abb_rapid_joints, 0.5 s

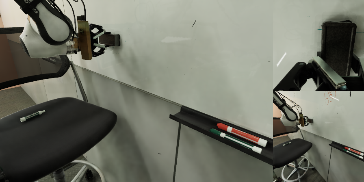R joints 50 32 -27 -111 -133 128 74, 751 213 231, 99 -17 2, 2 0 -100, 50. Camera 169 -377 305, 75 55 -38, 59 -81 0
MoveAbsJ [50.0,31.8,-27.3,-110.9,-133.3,127.7,74.0], vmax, fine, tool0;
g_MoveTo 50.0;

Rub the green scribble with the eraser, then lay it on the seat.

MoveAbsJ [47.1,30.9,-28.3,-112.8,-139.5,128.4,77.7], vmax, fine, tool0;
g_MoveTo 9.9;
